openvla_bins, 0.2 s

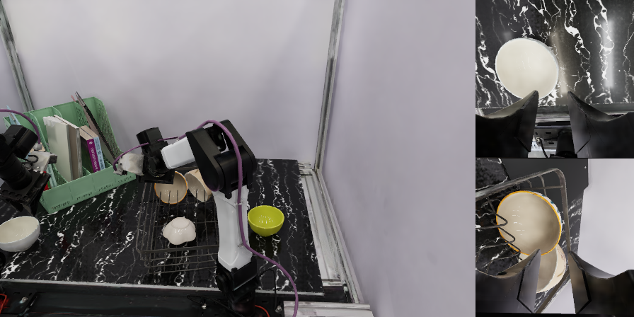R -223 42 1101, -28 13 95, 5 -99 15, 37. L -580 136 959, -5 57 82, 96 25 -11, 39. Camera 732, 0 -88 -48

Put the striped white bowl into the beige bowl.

128 128 128 128 128 128 105 128 128 128 128 128 128 107
